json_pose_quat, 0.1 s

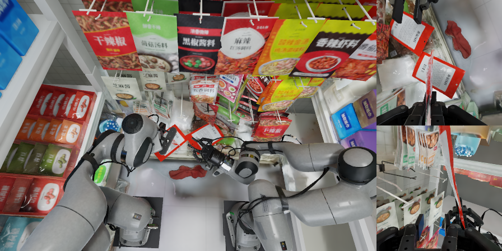R 324 11 376, 43 87 23, -88 47 -10, 36. L 327 160 411, 27 -13 -95, -87 40 -30, 6. Camera -37 23 1277, 45 1 -89, 4 -100 1
{"right": {"position": [0.324, 0.011, 0.376], "rotation": [0.688, -0.355, 0.509, 0.377], "gripper": 0.036}, "left": {"position": [0.327, 0.160, 0.411], "rotation": [0.081, -0.532, 0.833, -0.128], "gripper": 0.006}}

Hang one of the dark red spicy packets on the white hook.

{"right": {"position": [0.351, -0.018, 0.366], "rotation": [0.630, -0.320, 0.584, 0.400]}, "left": {"gripper": 0.000}}
